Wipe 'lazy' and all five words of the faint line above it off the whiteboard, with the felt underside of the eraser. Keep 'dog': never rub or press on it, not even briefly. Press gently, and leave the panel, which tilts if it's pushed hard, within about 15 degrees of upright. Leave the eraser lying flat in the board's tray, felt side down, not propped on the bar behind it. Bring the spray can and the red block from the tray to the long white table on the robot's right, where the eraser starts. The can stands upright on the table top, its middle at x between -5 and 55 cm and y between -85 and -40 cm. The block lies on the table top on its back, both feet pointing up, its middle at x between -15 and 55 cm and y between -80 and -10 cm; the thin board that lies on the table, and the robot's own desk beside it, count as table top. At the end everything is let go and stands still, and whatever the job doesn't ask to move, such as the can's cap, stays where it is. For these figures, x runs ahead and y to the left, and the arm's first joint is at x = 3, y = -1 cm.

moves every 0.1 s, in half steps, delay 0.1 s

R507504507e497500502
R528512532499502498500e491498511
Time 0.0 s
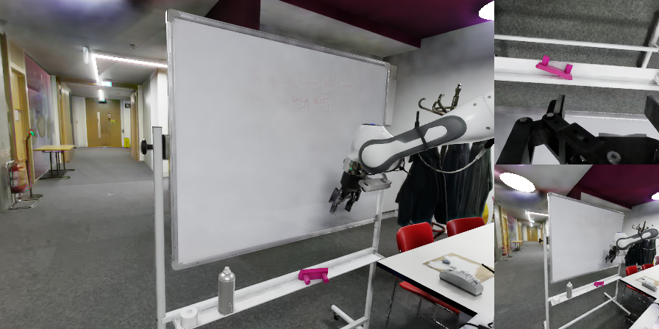C508 R591577484484597521417498445088e673487380

R562526566498502494500e481498526
R609542607499504491500e471496545
R656558642496504488500e465498567
R698572663495506486500e463500588
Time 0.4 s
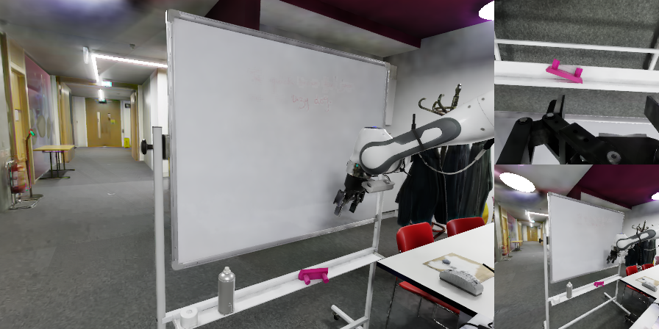C508 R600581491487597519415499447088e671487382

R650554626497502490500e470500575
R675564628496502488500e478504590
R711574622495502489500e491508600
R669556595496500491500e496508580
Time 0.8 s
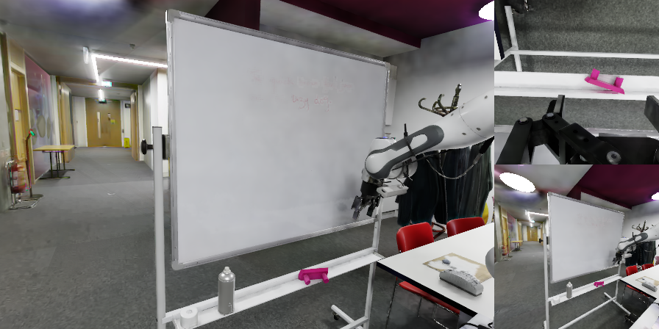C508 R631592511493599516413502451088e668487394

R719572592493502490500e508514593
R757584576493502490500e524520601
R701564557494500492500e521516581
R740578542493502490500e536522588
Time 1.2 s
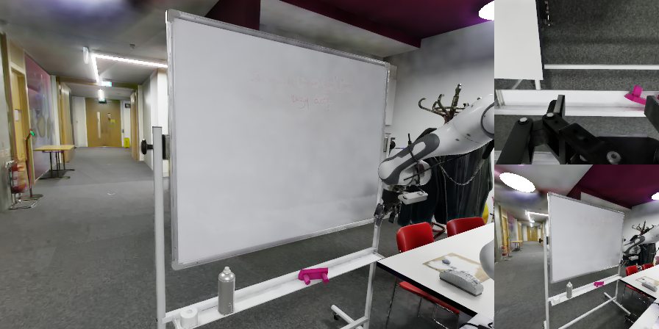C508 R661602519497599511412502453088e670488404

R759588518491502491500e551528589
R699568512494500495500e546524568
R723578492492500496500e562530569
R722582473492500499500e573534564
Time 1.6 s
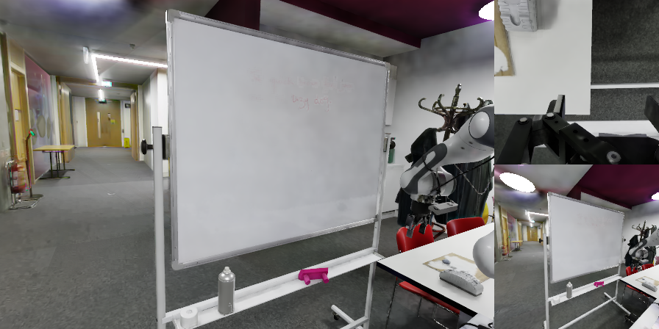C508 R696614520500600506410502456088e676491415

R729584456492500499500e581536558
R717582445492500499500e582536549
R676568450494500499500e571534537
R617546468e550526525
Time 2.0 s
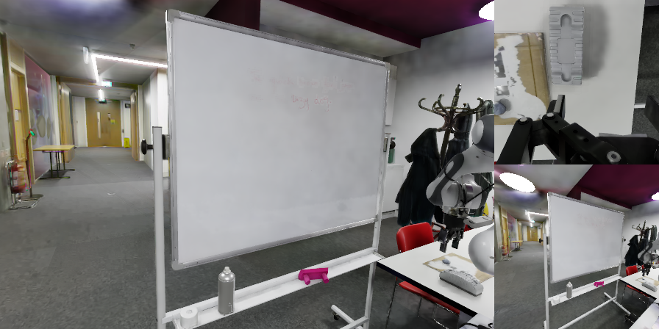C508 R732628509499600500409499459088e687496422

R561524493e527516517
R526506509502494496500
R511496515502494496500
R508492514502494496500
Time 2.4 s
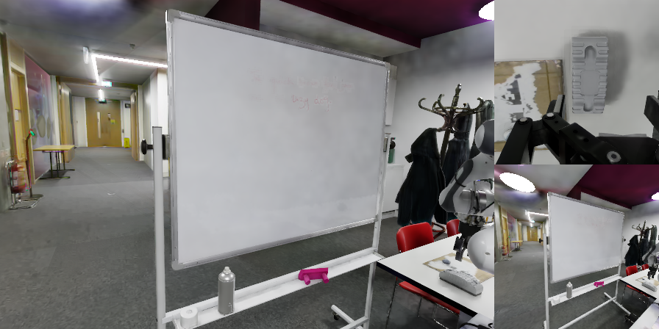C508 R739632506498600499409498460088e691498424

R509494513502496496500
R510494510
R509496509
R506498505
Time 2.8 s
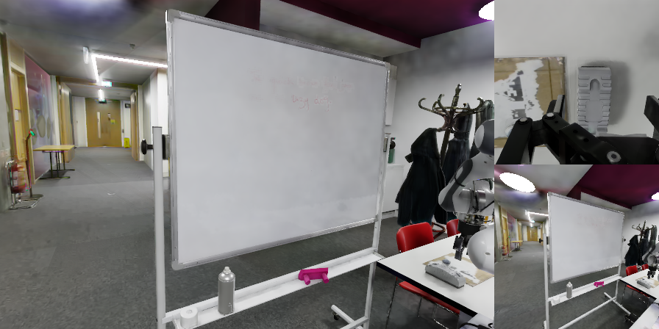C508 R739631508500600499409499458088e691498424

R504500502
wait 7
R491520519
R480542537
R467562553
